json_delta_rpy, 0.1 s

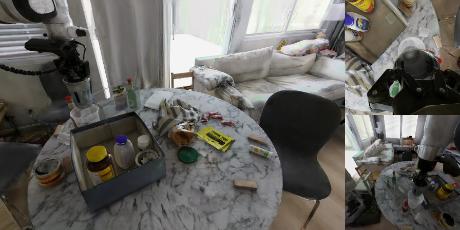R 527 163 264, -2 -2 -100, -33 95 -2, 56. Camera 230 -506 551, 67 47 -57, 57 -82 0

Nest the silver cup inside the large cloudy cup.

{"arm": {"rotation": {"roll": -0.1, "pitch": 0.2, "yaw": -0.1}, "grip": 1.00}}
